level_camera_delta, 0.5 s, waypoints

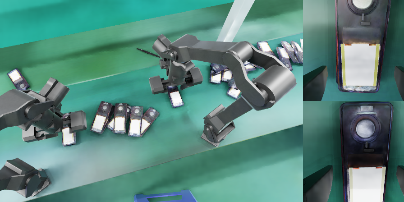R 85 672 354, 0 100 -1, 97 0 25, 57. L -302 653 181, 1 100 1, 97 -1 22, 58. Camera 706, 0 91 42, 100 0 0

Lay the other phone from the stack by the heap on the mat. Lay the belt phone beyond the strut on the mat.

R580451503500530499505 L426457565500481500501
